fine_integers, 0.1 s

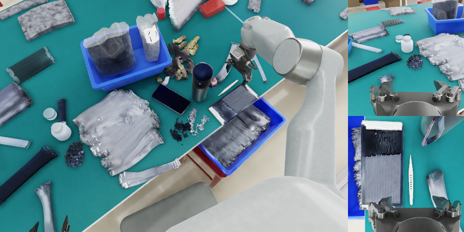R 558 -508 53, 0 0 -100, 96 26 0, 89. L 298 336 180, 78 -21 -58, -24 -97 2, 89. Camera 116 1 1051, 36 -17 -92, -42 -91 0
55767,-50793,5316,-19033,-24954,-25,8940,29752,33586,18045,26695,-3091,13627,8940

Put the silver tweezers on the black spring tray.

55692,-50269,4961,-18947,-25029,-39,5020,29752,33586,18045,26695,-3091,13627,8940
